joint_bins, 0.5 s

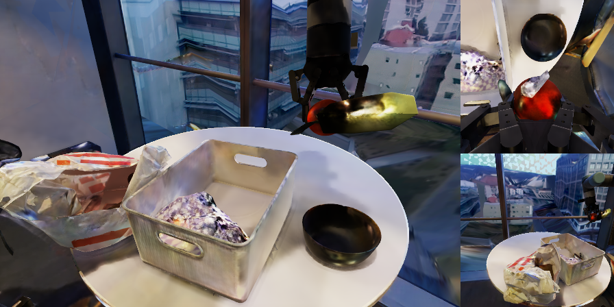R joints -209 -61 71 -89 -104 -25, 596 -248 344, -28 -12 -95, -3 -99 14, 53. Camera 70 -285 534, 81 36 -47, 39 -92 -2

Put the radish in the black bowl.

126 146 130 107 128 126 40
